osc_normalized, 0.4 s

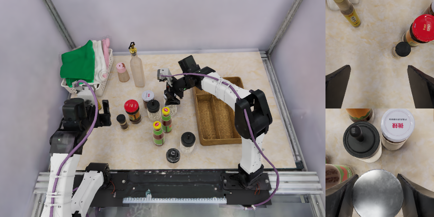R 354 28 133, 1 79 -61, 100 -5 -4, 58. L 217 305 230, 82 1 -58, 0 -100 -1, 88. Camera -175 13 952, 50 4 -87, 1 -100 -4

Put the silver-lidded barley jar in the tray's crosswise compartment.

[0.004, 0.001, -0.004, 0.000, 0.000, 0.000, 0.60, 0.000, 0.000, 0.000, 0.000, 0.000, 0.000, -1.00]
